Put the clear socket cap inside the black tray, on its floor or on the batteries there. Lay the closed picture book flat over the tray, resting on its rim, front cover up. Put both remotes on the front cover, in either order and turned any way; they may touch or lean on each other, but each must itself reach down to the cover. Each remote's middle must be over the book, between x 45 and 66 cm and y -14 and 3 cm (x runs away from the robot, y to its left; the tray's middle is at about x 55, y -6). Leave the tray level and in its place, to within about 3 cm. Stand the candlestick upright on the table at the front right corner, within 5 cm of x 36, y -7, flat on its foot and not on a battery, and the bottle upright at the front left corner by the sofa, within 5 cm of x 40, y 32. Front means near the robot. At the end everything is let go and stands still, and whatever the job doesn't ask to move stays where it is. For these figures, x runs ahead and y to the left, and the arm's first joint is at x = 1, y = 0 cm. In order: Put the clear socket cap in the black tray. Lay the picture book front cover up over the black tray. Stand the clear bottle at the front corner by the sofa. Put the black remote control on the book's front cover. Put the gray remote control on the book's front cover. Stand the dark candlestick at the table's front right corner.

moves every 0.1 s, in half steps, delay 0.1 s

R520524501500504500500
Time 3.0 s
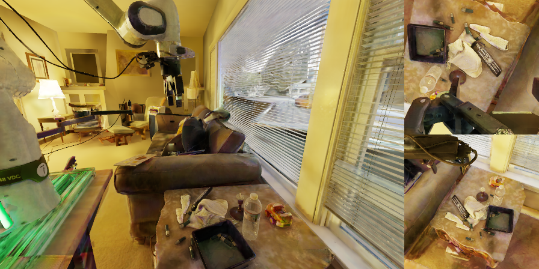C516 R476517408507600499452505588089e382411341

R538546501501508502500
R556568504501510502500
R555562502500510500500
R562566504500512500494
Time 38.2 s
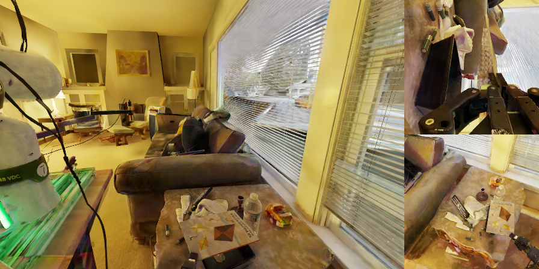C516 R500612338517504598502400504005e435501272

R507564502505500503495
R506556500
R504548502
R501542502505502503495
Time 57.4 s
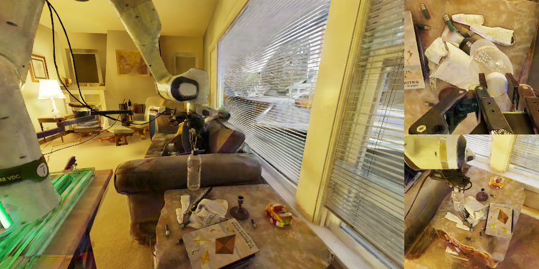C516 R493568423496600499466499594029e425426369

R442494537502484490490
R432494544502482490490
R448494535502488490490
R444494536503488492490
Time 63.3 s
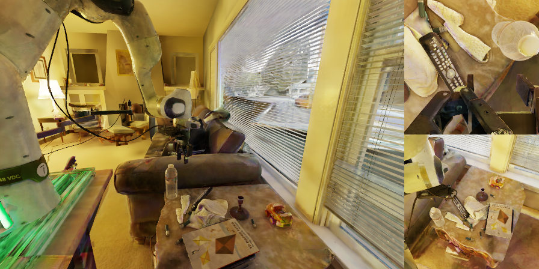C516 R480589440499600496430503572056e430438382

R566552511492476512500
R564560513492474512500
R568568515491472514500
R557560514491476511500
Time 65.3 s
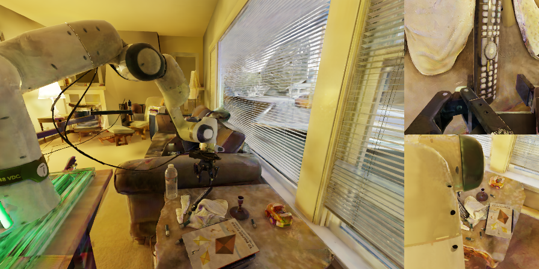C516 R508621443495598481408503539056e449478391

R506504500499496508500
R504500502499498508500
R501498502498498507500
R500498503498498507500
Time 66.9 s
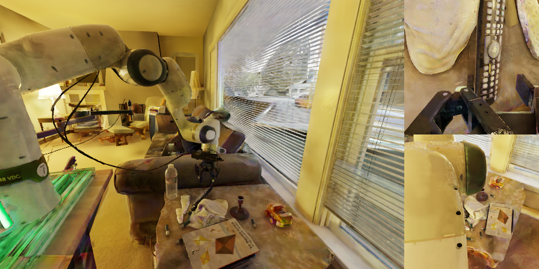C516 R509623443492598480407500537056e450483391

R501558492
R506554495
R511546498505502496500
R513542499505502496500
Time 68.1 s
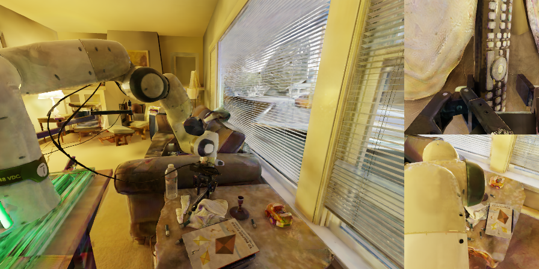C516 R506639439490597479407498538056e451494391

R512510505503500495500
R512508505503500495500
R512506505503500495500
R508506503
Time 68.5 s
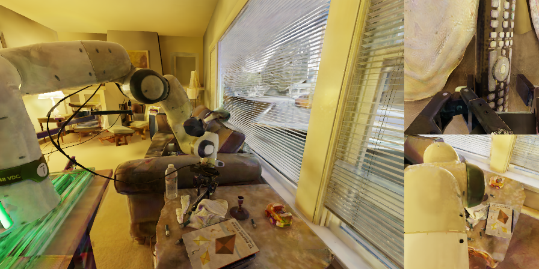C516 R507640439490597479407499538056e451495391

R504506502
hold
hold
hold
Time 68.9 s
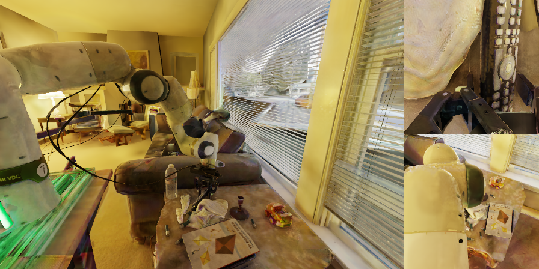C516 R508640439492598480407500537056e451496391

hold
hold
R500498500501502502460
R500498500501502502460
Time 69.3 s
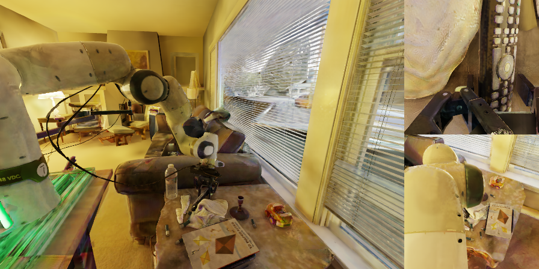C516 R508641440492598480407500538055e450496391

R500498500500500500460
R500498500500500500460
R500498500500500500460
R500498500500500500460
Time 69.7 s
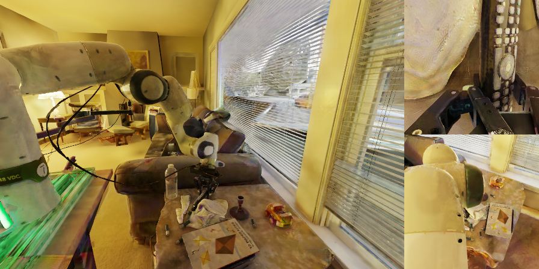C516 R508641440492598480407500538042e450496391

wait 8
R497452500
R494408502
R490366498
R482338492
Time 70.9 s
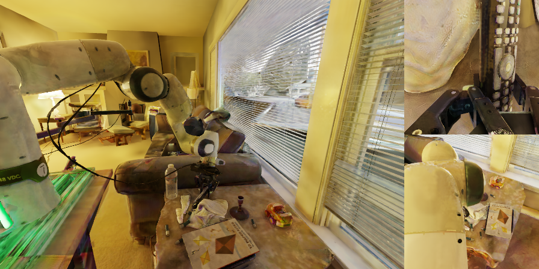C516 R509636441493598481407501538042e450492391

R483344459498492504490
R482362425497482505490
R487406394495474507490
R497444378494470505490
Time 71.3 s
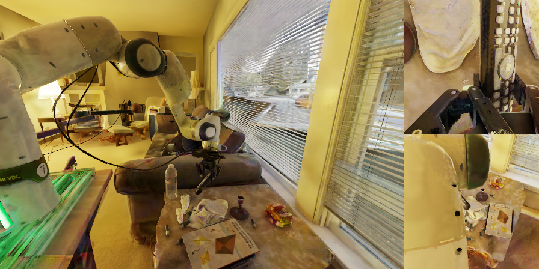C516 R511616439495598482406501534042e450475389

R504472377495466504490
R499486411497474503490
R501490419498474501490
R507488420500472500490
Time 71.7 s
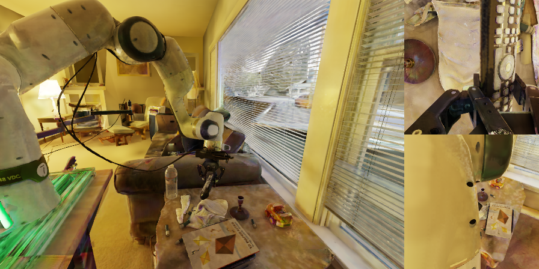C516 R514612424495598480402500522042e452466382

R515484410500468500490
R510484430500474500490
R512482426500474500490
R514482422499472498490
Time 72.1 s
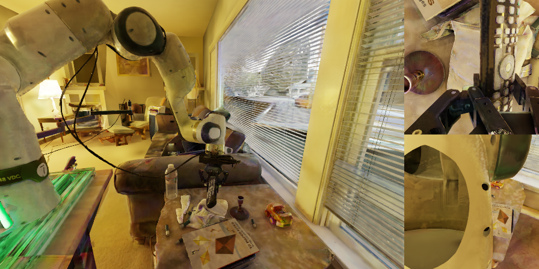C516 R517612413497598480401499511042e453463378

R517484410499468498490
R510484430498474501490
R511484427498474501490
R514484424500472500490
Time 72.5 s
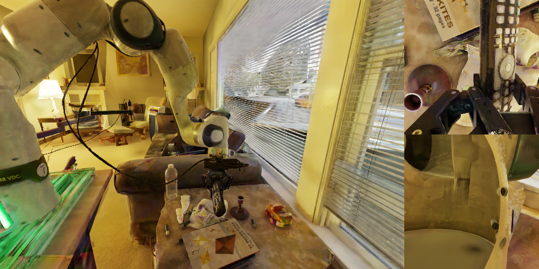C516 R520612402500598479400500499042e455461373

R518484415500468500490
R511484434500474500490
R513484430500474500490
R515484426500472500490
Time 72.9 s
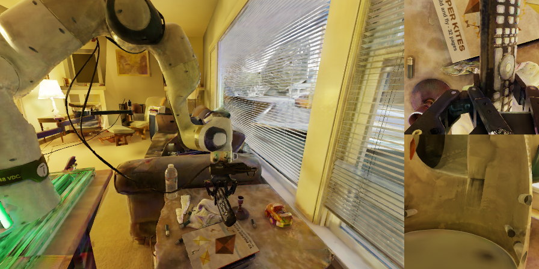C516 R524612391502598479401499487042e457459368

R518484415500468500490
R511486434500474500490
R511502434500474500490
R513516438500474500490
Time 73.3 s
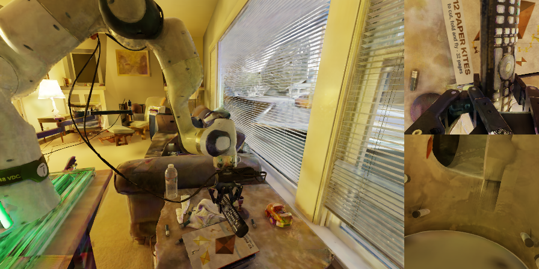C516 R528612380505598480403499475042e458458363

R512524441500474500490
R508540458500480500490
R506548476502486499490
R502552493502490499490e519540491
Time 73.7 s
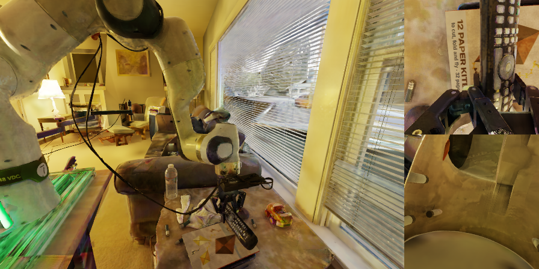C516 R529614372506598480406499467042e460460359

R504548502500492500490
R510540505
R514534507
R514530507
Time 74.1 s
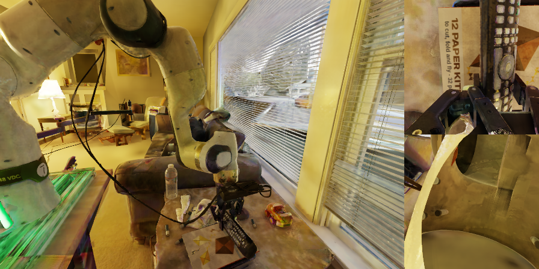C516 R528620371506598480407498464042e462464359

R512528505
R511528506
R510526505
R511520504
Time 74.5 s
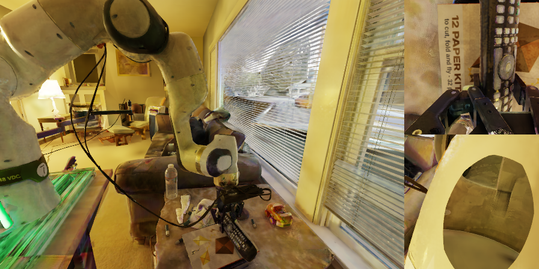C516 R528624371506598480407498463042e463467359

R511516504
R511510504
R511508504
R511506504
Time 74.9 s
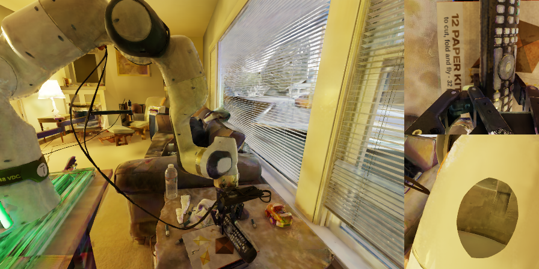C516 R528625371506598480407498463042e463468359

R510506502
R507506502
R503506503
R501504504
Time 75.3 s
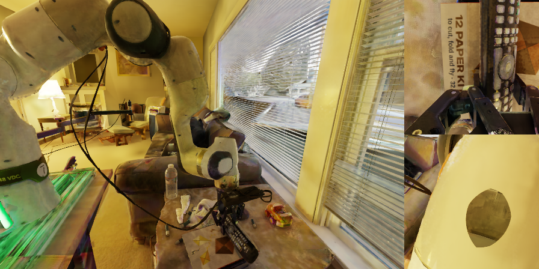C516 R529625371507598480407499463042e464469359

hold
hold
hold
hold
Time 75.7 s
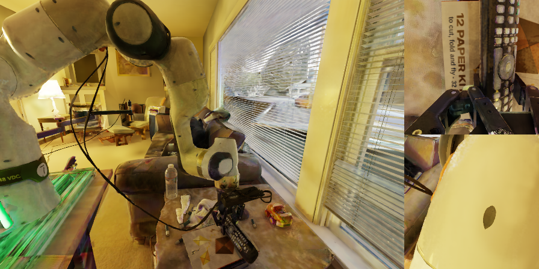C516 R530626372507598481407499463042e464469359

hold
hold
R499500498500500500520
R499500498500500500520
R499500498500500500520
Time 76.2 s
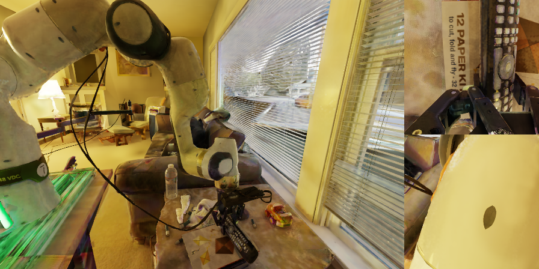C516 R530626372507598481407499463045e464469359

R499500498500500500513
hold
hold
hold
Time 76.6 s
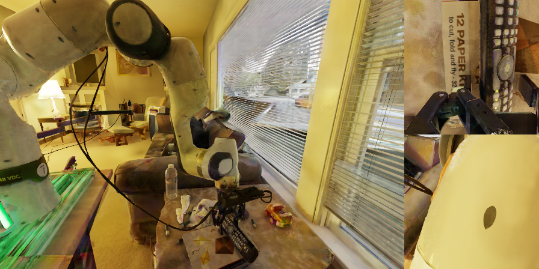C516 R530626372507598481407500463062e464468359

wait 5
R499452498
R499404498
R493360504
R481330506
R454342524500512503500
R432364541503524503500
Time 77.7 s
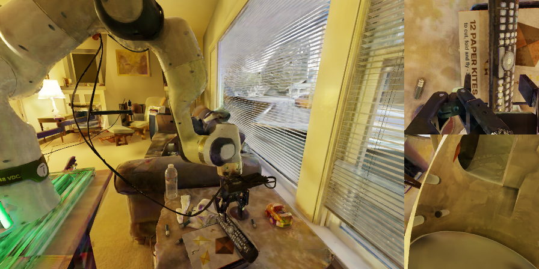C516 R533611374510598483407504464062e460459357

R415406558505534503500
R408438568508538503500
R412458566507538505500
R418466567507538502500
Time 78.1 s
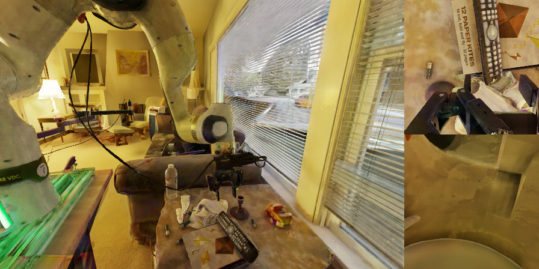C516 R526597383510598486403507478062e453446358

R425468569508540501500
R433468566508538501500
R436468572510538499500
R438470575510538496500
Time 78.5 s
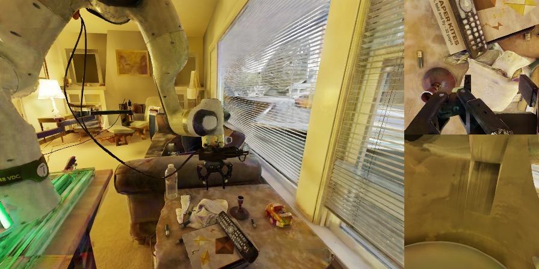C516 R517594394508599488400508496062e448442362

R441472573510536496500
R441474575510538496500
R444474576510538496500
R448474572510538496500
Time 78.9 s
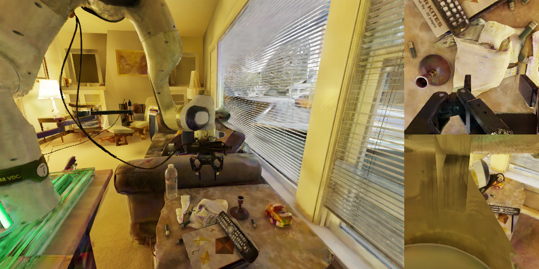C516 R510592406509599492402510514062e444440367

R450476573510538496504
R450478573510538496500
R453480571509536498500
R453482573509538498500
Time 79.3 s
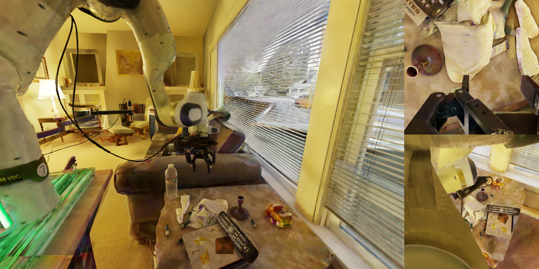C516 R503590419510599496406511532066e440439371

R455482576510538496500
R458484574509538495500
R459486578509538495500
R462486581509538495500
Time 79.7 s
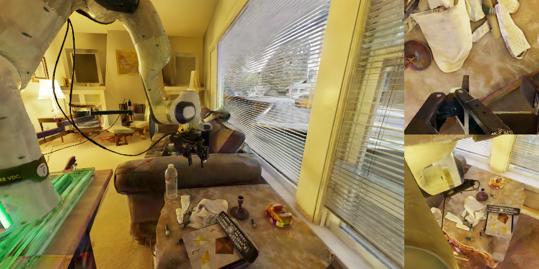C516 R497589431512599499414510549066e436438377

R465488581510536496500
R467488584510538496500
R469492586510538496500
R472496583509536495500
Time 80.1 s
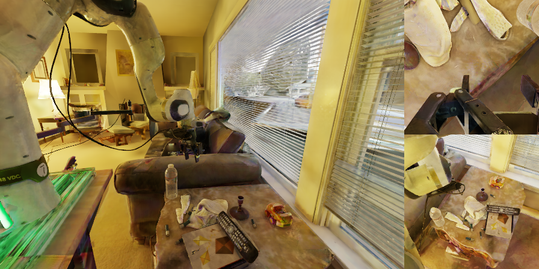C516 R490587443514599502424509564066e431438383

R470500587509538495500
R470502590509538495500
R471504589509536495500
R471506592510536496500
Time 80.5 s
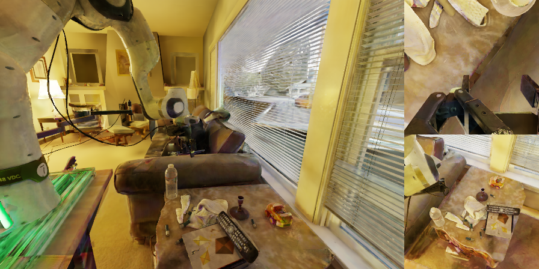C516 R485585455517598505437507578066e425440388

R471508592510538496500
R474510589507536496500
R473512590507538496505
R470514593507538496505
